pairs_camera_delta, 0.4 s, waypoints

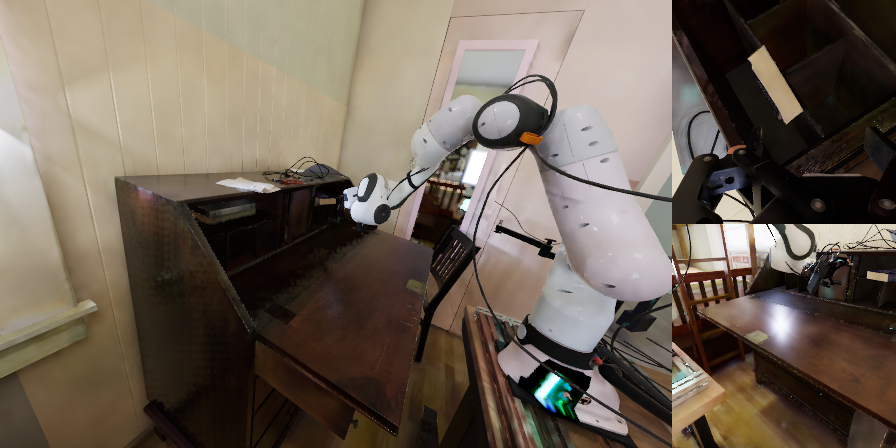R -13 -78 1031, -47 -13 87, -47 88 -12, 88. Camera 419, 16 -93 -33

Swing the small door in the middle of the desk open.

position x=-13 y=+14 z=-71 rotation rx=-25.1 ry=-9.2 rz=+16.3
